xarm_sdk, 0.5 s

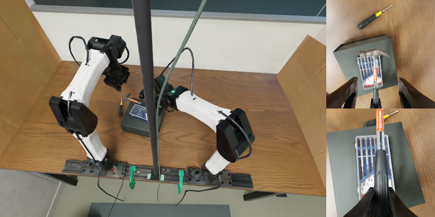R 277 54 176, 29 51 -81, 92 -37 10, 16. L 323 190 267, 20 -2 -98, 91 -37 19, 45. Camera -183 -36 847, 56 3 -83, 8 -100 1
right.set_servo_cartesian([276.8, 53.8, 176.0, 173.1, -35.1, 71.9])
right.set_gripper_position(146)
left.set_servo_cartesian([322.9, 190.5, 266.9, 169.0, -3.4, 68.3])
left.set_gripper_position(417)

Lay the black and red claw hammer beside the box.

right.set_servo_cartesian([246.2, -34.4, 192.9, 176.5, -35.9, 24.5])
right.set_gripper_position(0)
left.set_servo_cartesian([357.7, 252.7, 177.7, 179.5, -1.1, 25.6])
left.set_gripper_position(428)
